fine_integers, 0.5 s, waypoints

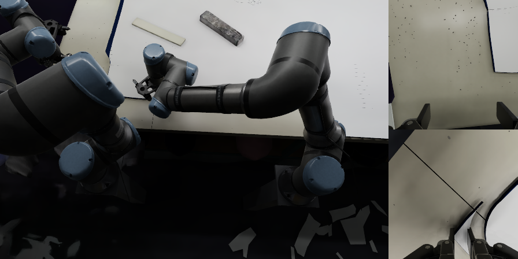R 355 180 19, 0 0 -100, 72 69 0, 20. L 370 559 173, 0 0 -100, -8 -100 0, 87. Camera -178 25 955, 39 0 -92, 5 -100 2
35530,18024,1892,-12305,-28869,-25,1993,36999,55948,17341,31350,-1330,27,8742

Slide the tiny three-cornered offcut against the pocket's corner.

35543,18009,1681,-12307,-28866,33,3229,36997,55941,17335,31349,-1302,26,8746
